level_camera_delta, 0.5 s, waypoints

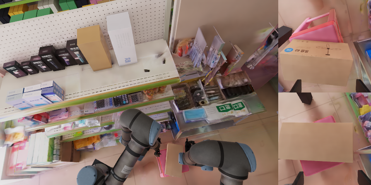R 278 1440 141, -30 95 -4, 12 8 99, 88. L 57 1439 166, 34 93 -12, 12 8 99, 88. Camera 868, -8 89 44, 100 9 0

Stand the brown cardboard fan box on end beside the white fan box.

R517555476491504501500 L519556482491503501500
